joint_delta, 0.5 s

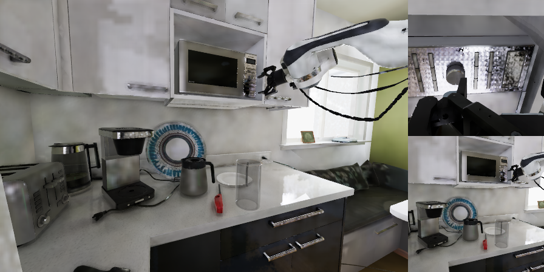R joints -12 0 21 -92 50 174 -140, 751 67 593, 97 22 -12, -12 -2 -99, 88. Camera 49 668 368, 93 -35 -9, -35 -94 1

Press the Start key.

R496489504484507505492499
